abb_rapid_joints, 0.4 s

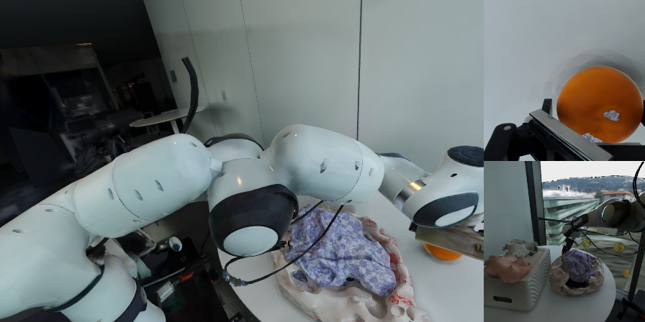R joints -29 73 17 -52 -6 138 -40, 803 -253 26, 30 10 -95, -31 95 0, 89. Camera 193 -401 567, 36 85 -39, 87 -46 -20
MoveAbsJ [-28.9,72.9,16.8,-52.5,-5.7,138.2,-40.3], vmax, fine, tool0;
g_MoveTo 88.6;

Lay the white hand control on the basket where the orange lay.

MoveAbsJ [-31.2,65.3,17.6,-61.6,-5.6,139.2,-40.2], vmax, fine, tool0;
